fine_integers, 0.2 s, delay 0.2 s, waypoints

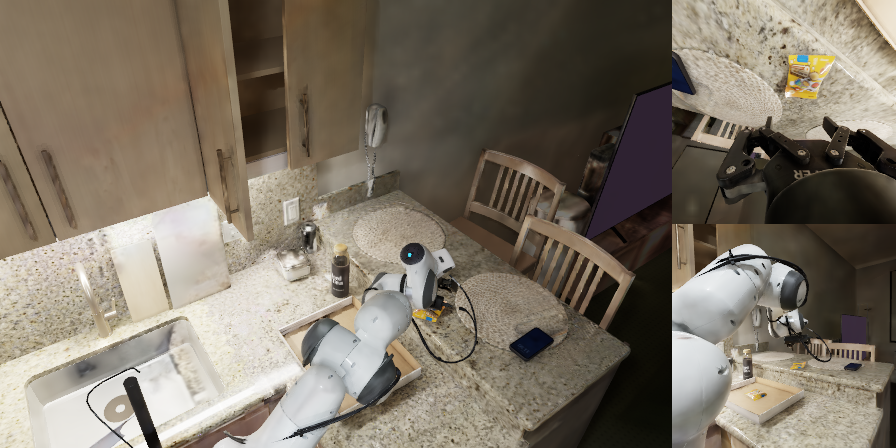R 840 272 237, 59 15 -79, -40 91 -12, 88. Camera -152 -501 1354, 48 66 -58, 80 -59 0
84013,27225,23725,-5565,24270,239,8760

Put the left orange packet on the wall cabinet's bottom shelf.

83173,28493,22432,-6047,24312,30,8743
